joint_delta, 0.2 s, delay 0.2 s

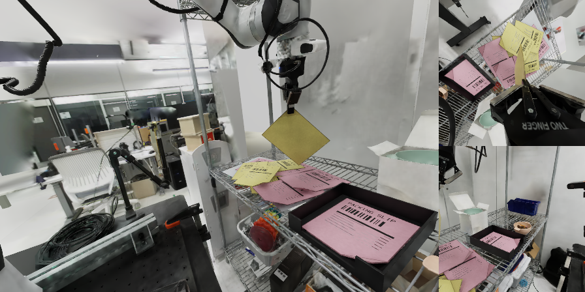R joints 11 36 -2 -78 15 123 34, 752 169 298, 13 22 -97, 51 82 26, 2. Camera 308 -266 342, 32 92 -23, 92 -36 -16

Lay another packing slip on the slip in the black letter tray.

R491463484434507536494498
